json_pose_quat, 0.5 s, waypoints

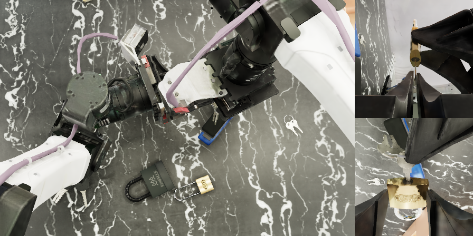R 349 -107 148, -12 24 -96, 91 42 -1, 47. L 343 -57 139, 27 -96 -3, 2 -2 100, 1. Camera 160 10 750, 24 -3 -97, -10 -100 1
{"right": {"position": [0.349, -0.107, 0.148], "rotation": [0.114, -0.535, -0.834, -0.068], "gripper": 0.047}, "left": {"position": [0.343, -0.057, 0.139], "rotation": [0.692, 0.709, 0.103, 0.089], "gripper": 0.001}}

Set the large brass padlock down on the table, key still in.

{"right": {"position": [0.339, -0.105, 0.147], "rotation": [0.123, -0.536, -0.833, -0.057], "gripper": 0.000}, "left": {"position": [0.347, -0.061, 0.141], "rotation": [0.697, 0.702, 0.111, 0.094], "gripper": 0.000}}
